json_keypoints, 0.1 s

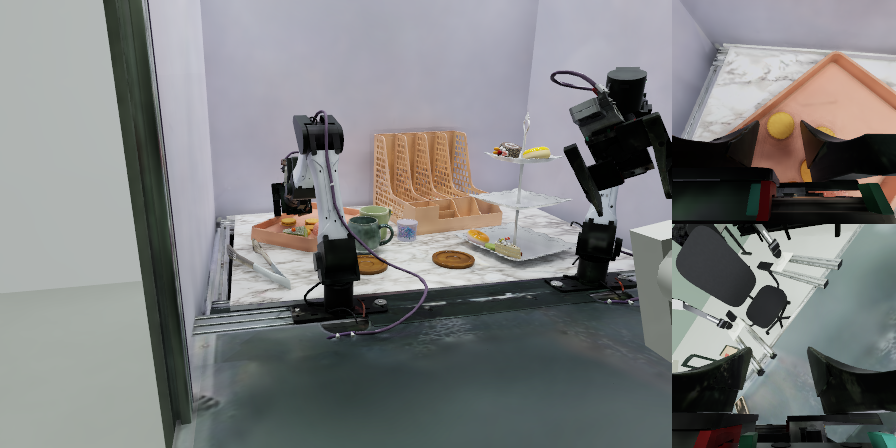R -282 -91 297, -76 56 -34, 65 61 -45, 88. L 560 348 58, 92 11 -39, 12 -99 0, 65. Camera -875 492 478, 93 -19 -30, -20 -98 0
{"right": {"points": [-191.7, -158.0, 337.8, -317.7, -123.6, 321.9, -247.1, -57.8, 273.0]}, "left": {"points": [449.9, 334.8, 104.8, 564.9, 305.8, 58.6, 554.7, 390.1, 58.3]}}

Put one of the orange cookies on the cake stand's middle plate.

{"right": {"points": [-191.3, -157.9, 337.8, -317.4, -123.5, 321.9, -246.8, -57.7, 273.0]}, "left": {"points": [450.7, 333.2, 81.8, 566.6, 303.1, 38.1, 556.7, 388.4, 37.6]}}
